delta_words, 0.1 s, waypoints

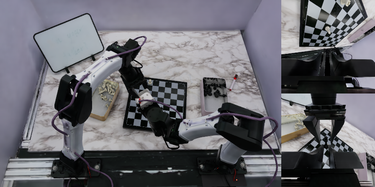R 28 836 435, -36 19 92, 85 -33 40, 18. L 12 828 458, 40 91 -9, 85 -33 40, 39. Camera 953, 1 88 48, 100 -1 0

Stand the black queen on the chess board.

R up 1 tipnear 1 close 18 L up 4 away 1 tipaway 0 open 1
